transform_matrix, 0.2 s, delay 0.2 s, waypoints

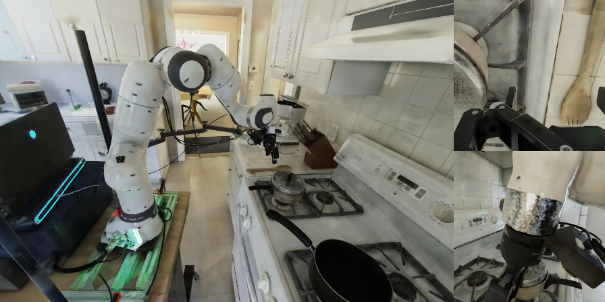R 568 331 119, 20 1 -98, -18 98 -3, 86. Camera 306 -519 614, 2 88 -47, 100 -1 3
matrix: -0.962 -0.180 0.204 0.568 -0.181 0.983 0.010 0.331 -0.202 -0.027 -0.979 0.119; gripper: 0.086

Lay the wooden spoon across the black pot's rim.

matrix: -0.979 -0.144 0.142 0.563 -0.132 0.987 0.093 0.381 -0.153 0.072 -0.986 0.097; gripper: 0.087
